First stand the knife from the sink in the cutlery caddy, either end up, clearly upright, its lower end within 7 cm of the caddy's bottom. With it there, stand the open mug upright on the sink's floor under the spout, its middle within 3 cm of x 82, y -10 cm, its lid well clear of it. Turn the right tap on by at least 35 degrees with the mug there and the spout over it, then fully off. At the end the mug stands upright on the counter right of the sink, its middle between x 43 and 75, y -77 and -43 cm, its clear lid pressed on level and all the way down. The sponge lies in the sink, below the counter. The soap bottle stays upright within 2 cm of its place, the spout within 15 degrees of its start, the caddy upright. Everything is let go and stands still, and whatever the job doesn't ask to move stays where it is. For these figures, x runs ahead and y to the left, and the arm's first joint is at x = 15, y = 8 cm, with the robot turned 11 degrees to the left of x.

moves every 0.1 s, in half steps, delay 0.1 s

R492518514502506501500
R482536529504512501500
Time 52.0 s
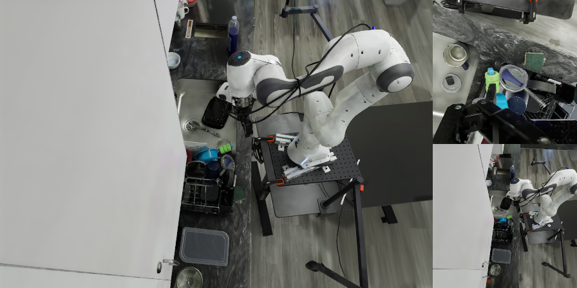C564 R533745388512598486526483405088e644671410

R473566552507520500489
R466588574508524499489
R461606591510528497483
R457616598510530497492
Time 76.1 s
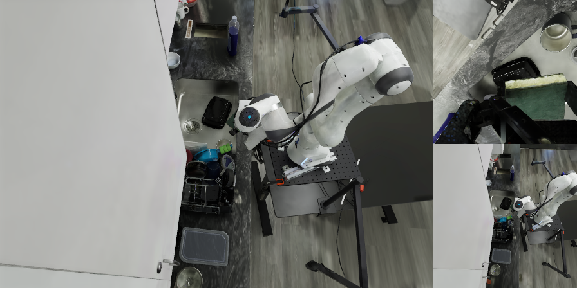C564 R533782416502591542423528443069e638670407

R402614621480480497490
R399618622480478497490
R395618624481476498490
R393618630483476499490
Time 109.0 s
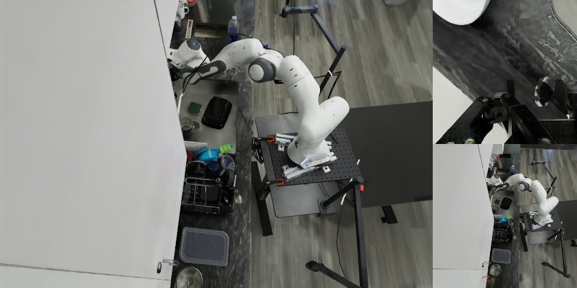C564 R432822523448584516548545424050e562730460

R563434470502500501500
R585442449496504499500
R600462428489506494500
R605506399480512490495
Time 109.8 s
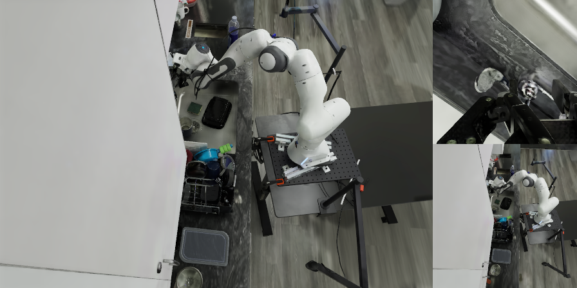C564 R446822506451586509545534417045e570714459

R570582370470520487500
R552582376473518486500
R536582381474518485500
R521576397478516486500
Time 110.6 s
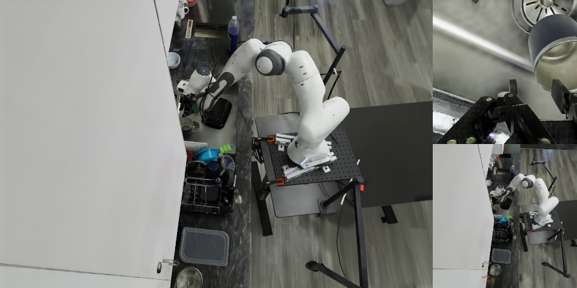C564 R456847472462592490539506408044e566716457

R507512498498510496500
R504504505500508497500
R502502507500508497500
R504502505500506497500
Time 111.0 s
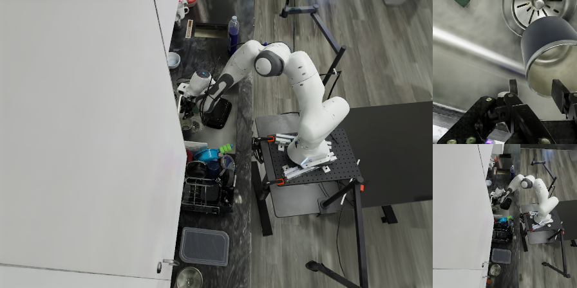C564 R456849470463592489537504407044e565717457

R504504505500506497500
R505504504
hold
hold
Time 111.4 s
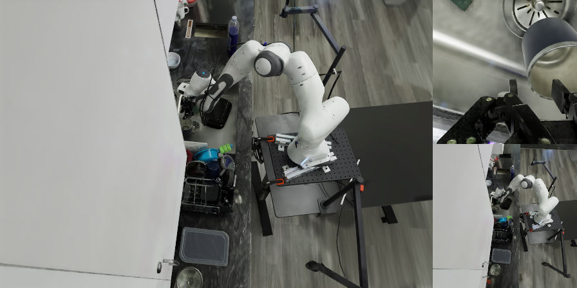C564 R457849471463592489535504407044e565717457

hold
hold
hold
R502496501
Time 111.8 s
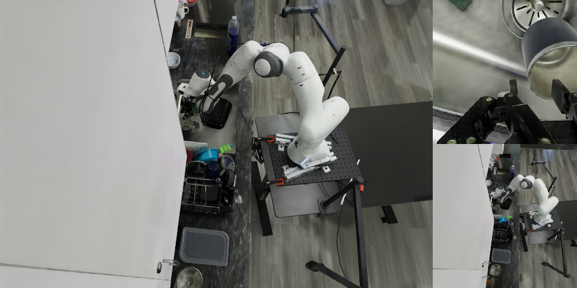C564 R456849471463592490535504406044e564717456

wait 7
R504500498
R504500498
R504500498
hold
hold
R500516500
R498534503
R495550504
R488564503
R480566503
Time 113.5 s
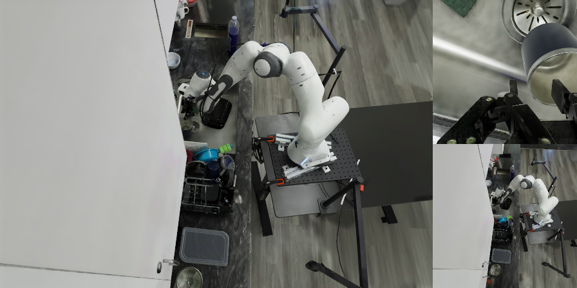C564 R458852471465593490535503406044e564718456

R474562505
R472546506504500505460
R474532508502500507460
R475520509502500507460
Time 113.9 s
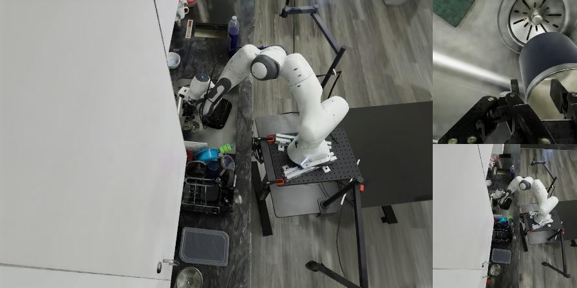C564 R458858471466594489535502406037e562722456

R475516509502500507468
R478514509502500507478
R480516507502500507487
R485518503501500506494
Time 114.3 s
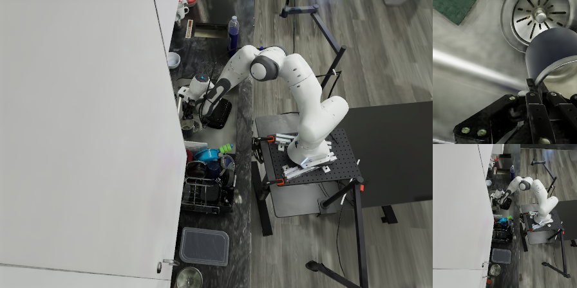C564 R457858471465593490534503406006e562723456

R486516502502498504494
R487516500502498504494
R487516500
R490518500
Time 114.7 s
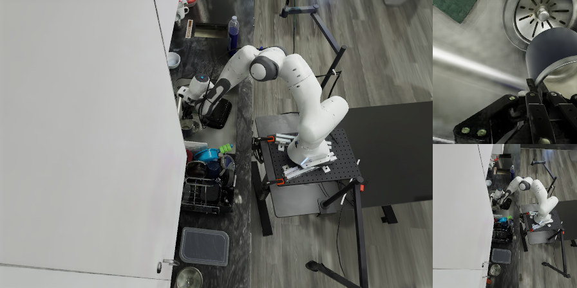C564 R457858472465593490534503406006e561723456

R491518498
R493518500
R497498500
R503480500
R512452507500504503494
R523426513499510502494
R539408525498522499494
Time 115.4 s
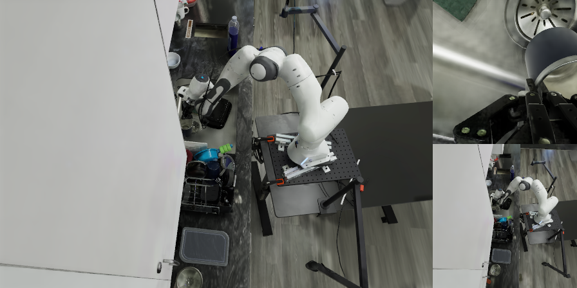C564 R456857472464593491534504406006e562722456

R553398536497534498494
R571388549496546495494
R582386558495556494494
R596384571496562492494
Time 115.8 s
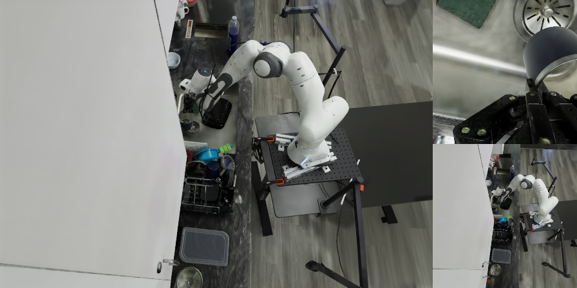C564 R460847479463593496518503402006e565714454

R602384581496564492494
R614388595496566492494
R619392601495566491494
R627400607495564491494
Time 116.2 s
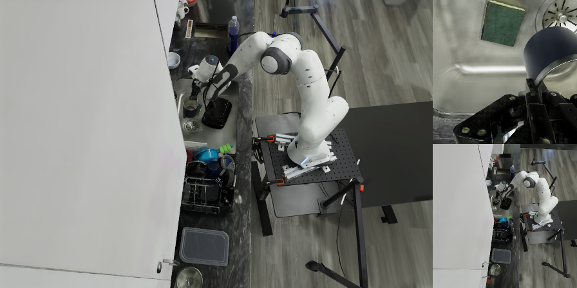C564 R469835493464593505491501400006e570703451

R627404610493564492494
R627408610493562492494
R624412611492562494494
R619418611492560494494
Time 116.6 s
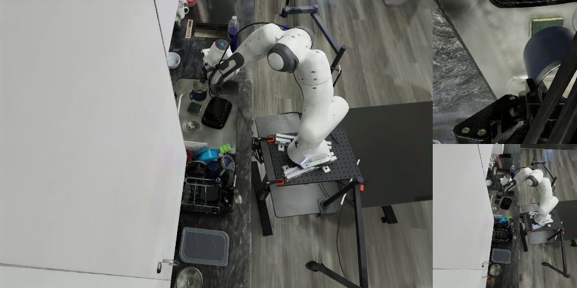C564 R488822516471594516456501410006e577694448

R613422612494560495494
R599442617492554497494
R586460621494548498494
R568484618494540498494
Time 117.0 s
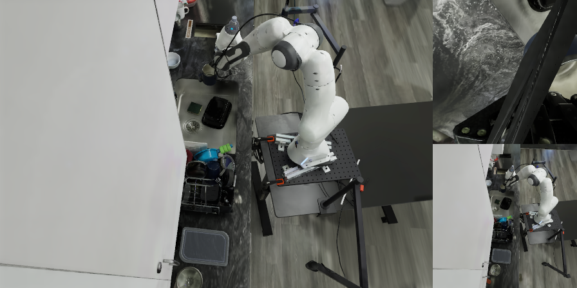C564 R505813537478595522432502426006e581691447

R553504619494534501494
R536530601494526501494
R527548589494520501494
R515556562494514501494
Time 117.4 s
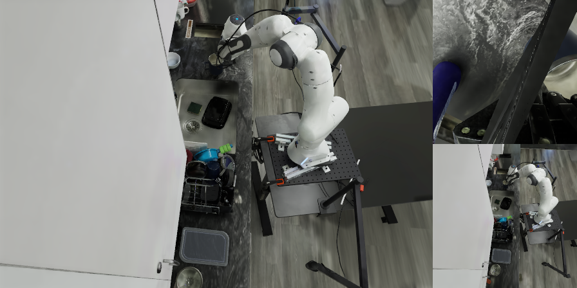C564 R514813553482595525422502438006e581694452

R508554542494510501494
R502538524496506502494
R499524514496504502494
R500516507496504502494
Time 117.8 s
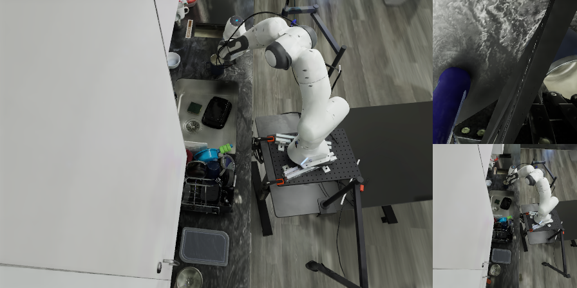C564 R516821560484595525420502440006e579701457

R502520504496504502494
R503524502496504502494
R504528501496504502494
R506528499496504502520
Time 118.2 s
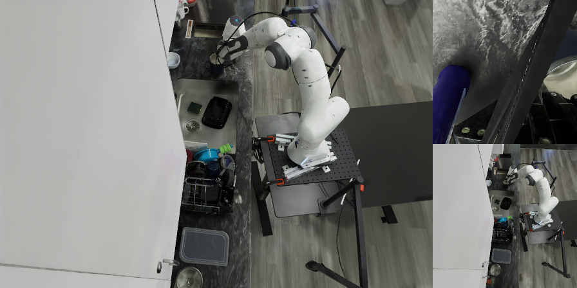C564 R516821560484595525420502441006e579702457

R506528499496504502520
R506528499496504502519
R503522500496502502510
R502512501
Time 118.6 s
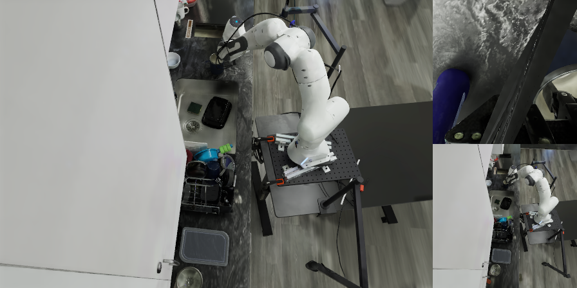C564 R516823560484595525419502441025e578703458

R502506501
hold
hold
hold
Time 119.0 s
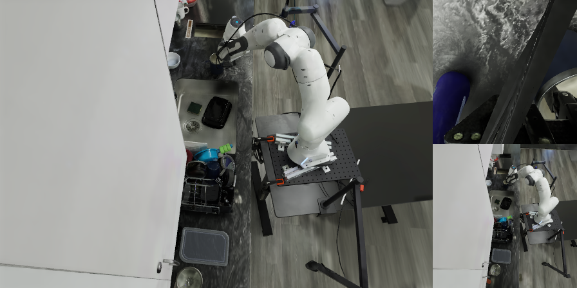C564 R516825561483596524419501442026e579704459

R498500496
hold
hold
hold
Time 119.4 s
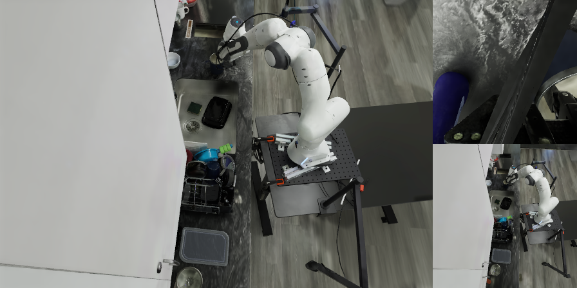C564 R516825560483596524419500442026e579704459

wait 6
R503480500
R503462500
R501436496
R503414490
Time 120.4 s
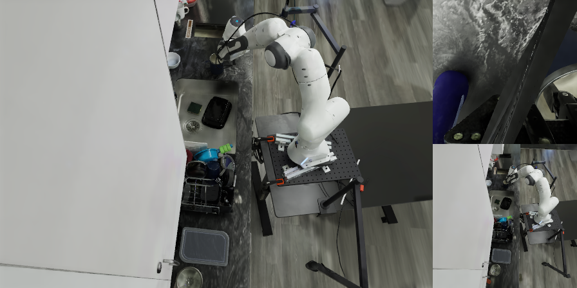C564 R515823561483596524419500442026e579703459

R500420464500490497500
R498432440499484494500
R492458396499470492500
R486476361499460489500
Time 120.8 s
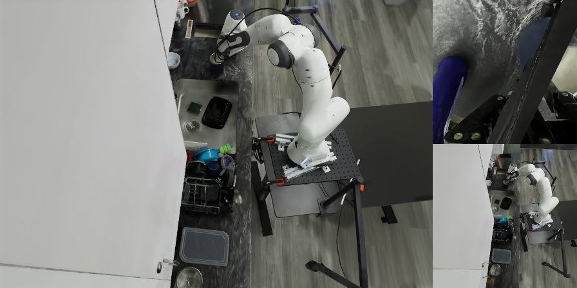C564 R513813558482596523421499438026e581698455

R479492330498448486500
R477500313499442484500
R477518311501438486500
R477532313503438487500
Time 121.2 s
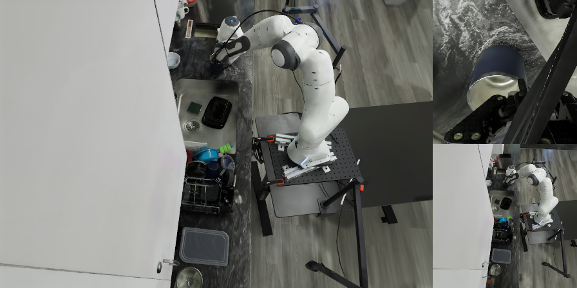C564 R508813540482597516435501424026e581692449

R475548322504436488500
R474558331504436488500
R471564337504436488500
R468564342506436489500
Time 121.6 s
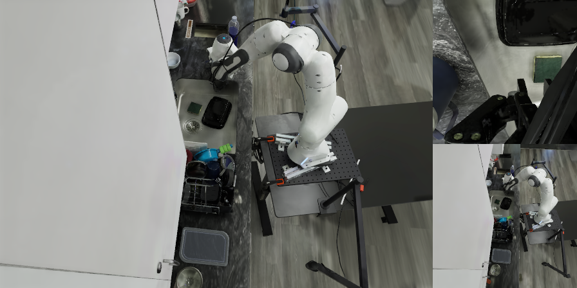C564 R500822508486599508466503406026e579688442

R463568345505434491500
R459572347505434491500
R456576350502434491500
R455580352502436491500
